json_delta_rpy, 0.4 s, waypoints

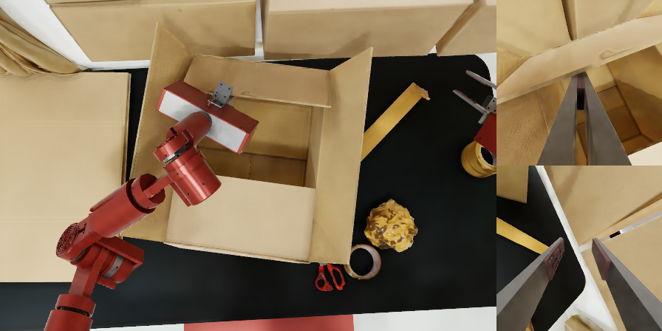R 643 -426 241, 73 43 -53, 68 -41 60, 39. L 606 84 314, 52 -26 -82, -51 -86 -4, 0. Camera 285 60 1221, 20 -1 -98, -4 -100 0

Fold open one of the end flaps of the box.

{"right": {"position": {"x": 0.1, "y": 0.1, "z": 0.1}}, "left": {"position": {"x": 17.5, "y": -1.3, "z": 19.1}, "rotation": {"roll": -2.1, "pitch": -3.0, "yaw": 1.4}}}
